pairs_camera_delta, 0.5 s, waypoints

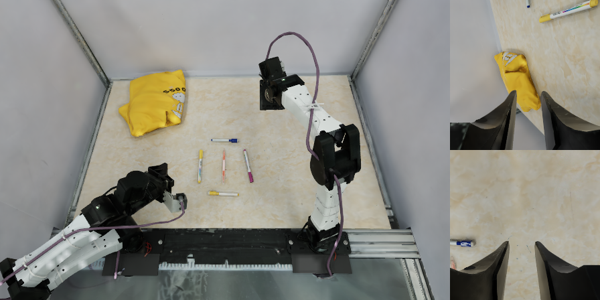R 164 -159 985, 6 -12 99, 100 -2 -6, 31. L -193 69 883, 53 -37 76, -14 85 51, 27. Camera 941, -5 -50 -86

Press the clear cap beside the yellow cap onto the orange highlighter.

done
